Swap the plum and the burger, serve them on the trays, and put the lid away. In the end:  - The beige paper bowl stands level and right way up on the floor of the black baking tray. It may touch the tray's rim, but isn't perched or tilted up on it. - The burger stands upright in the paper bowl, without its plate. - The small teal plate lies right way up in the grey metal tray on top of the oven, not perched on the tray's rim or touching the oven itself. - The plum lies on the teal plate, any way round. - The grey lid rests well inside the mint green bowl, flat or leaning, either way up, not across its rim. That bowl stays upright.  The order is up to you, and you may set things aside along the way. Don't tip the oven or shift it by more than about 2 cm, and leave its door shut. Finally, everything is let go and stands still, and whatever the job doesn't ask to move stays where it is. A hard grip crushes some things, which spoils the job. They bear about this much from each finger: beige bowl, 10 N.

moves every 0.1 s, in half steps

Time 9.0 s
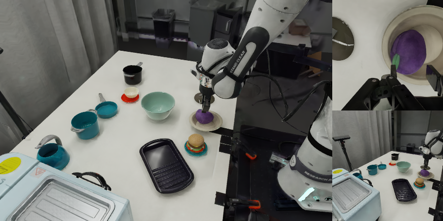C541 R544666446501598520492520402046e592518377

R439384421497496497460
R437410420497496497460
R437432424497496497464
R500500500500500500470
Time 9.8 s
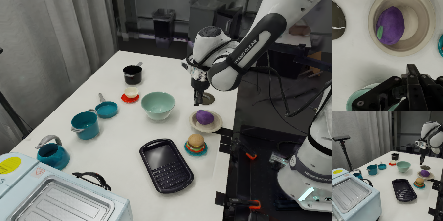C541 R534655436499598519493519402000e602514369

hold
R505466506504504499540
R512432510507510498540
R531454522509516497540
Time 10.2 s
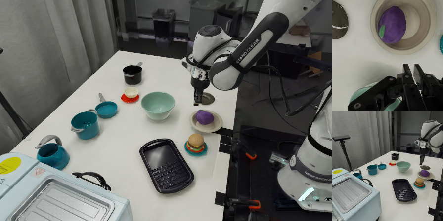C541 R534653436499598521492521402012e602513368

R551484532509518497540
R554506529507516496540
R556540528506516495540
R548560527506518495540
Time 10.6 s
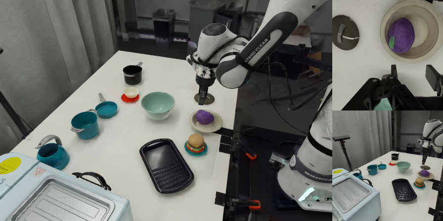C541 R541652441503597525484526405052e605513369

R537562524505514497540
R531572528507514496532
R527572529507514496523
R522570530507514496514
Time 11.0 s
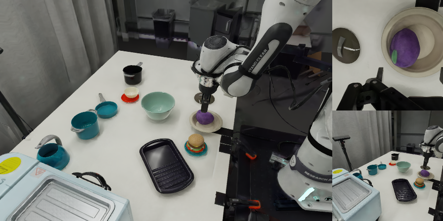C541 R546662442506596528478529407085e599515373

R514550529505512497505
R507542531505510497500
R505534533504508499500
R503532530504506499500
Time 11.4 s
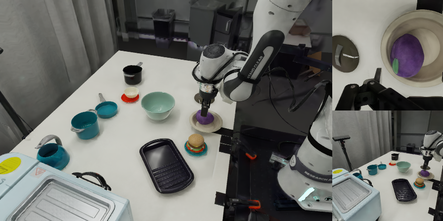C541 R547668444508595529474530408088e592518377

R504530528504506499500
R504526526505504497500
R503524524505504497500
R501520523
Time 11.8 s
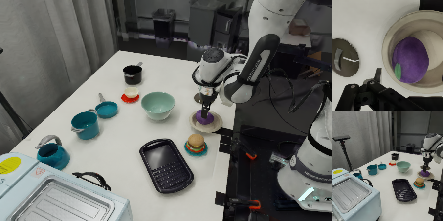C541 R548672446509595530472531409088e589520379

R500520521
R500518521502504499500
R499512518
R499508516
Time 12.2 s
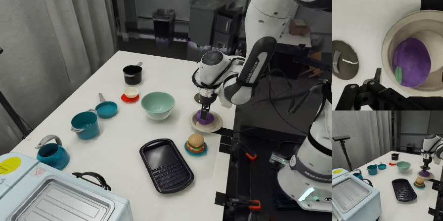C541 R548675447509595530472531409088e586521380

R497502516
R498500514
R498500514
R498500512
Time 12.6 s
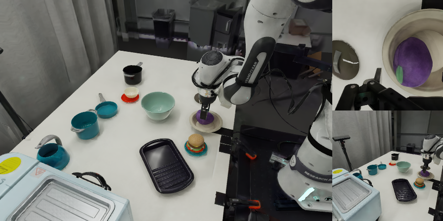C541 R548675447509595530471531410088e586522381

R499500510
R500500508
R501500504
hold
